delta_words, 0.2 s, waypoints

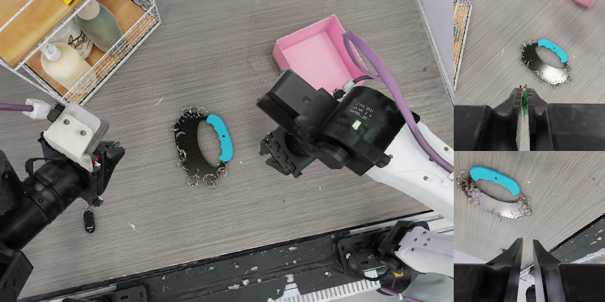R 75 587 102, -12 98 15, 60 19 -78, 16. L -171 495 94, 46 53 71, 84 0 -54, 4. Camera 764, 0 98 18, 100 0 0

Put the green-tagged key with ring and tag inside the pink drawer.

R right 43 up 3 away 5 tipaway 3 tipright 2 open 1 L right 35 up 5 away 27 tipaway 2 ccw 1 tipright 1 close 4
